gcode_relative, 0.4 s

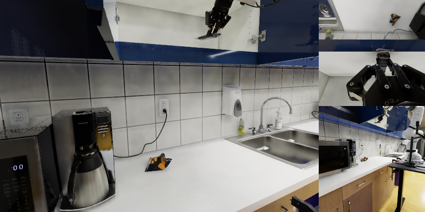R 585 -80 707, 54 2 -84, -3 100 0, 28. Camera -42 468 465, 91 -38 -13, -39 -92 -3

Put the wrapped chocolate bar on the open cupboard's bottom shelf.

G91 G1 X53.2 Y0.1 Z-13.2 A0.0 B-0.1 C0.1 S0.0
